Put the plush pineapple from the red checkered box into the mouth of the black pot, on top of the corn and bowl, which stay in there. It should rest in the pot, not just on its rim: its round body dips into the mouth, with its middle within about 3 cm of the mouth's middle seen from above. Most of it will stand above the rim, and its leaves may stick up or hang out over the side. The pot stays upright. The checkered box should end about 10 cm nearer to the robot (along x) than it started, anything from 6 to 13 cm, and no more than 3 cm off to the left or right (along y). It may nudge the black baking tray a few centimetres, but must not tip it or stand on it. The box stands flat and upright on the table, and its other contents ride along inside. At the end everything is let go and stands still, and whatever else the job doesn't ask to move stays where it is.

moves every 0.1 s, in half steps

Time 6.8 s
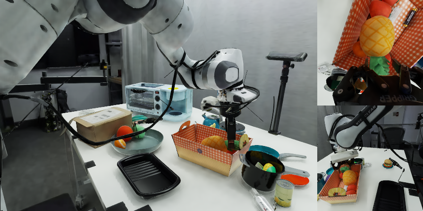C516 R567590420506600497529501596069e476477355

R506524495499498494500
R505522496499496494500
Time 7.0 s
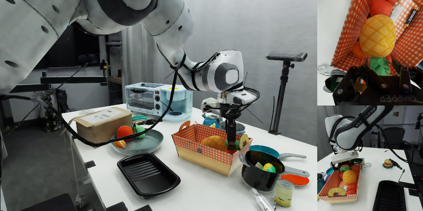C516 R567591420506600497529501596069e476478355

R505516496500496496500
R505510496500496496500
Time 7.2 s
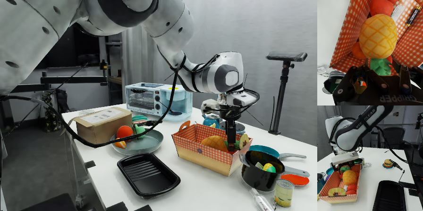C516 R567592420506600497529501596069e476478355

R505504497502496495500
R505502497501496493500
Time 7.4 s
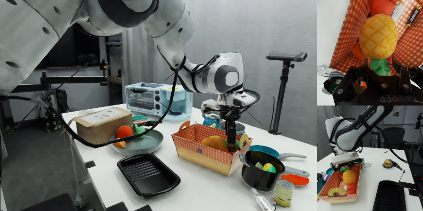C516 R567592420506600497529501596069e476478355

R505502497502496495500
R502504495
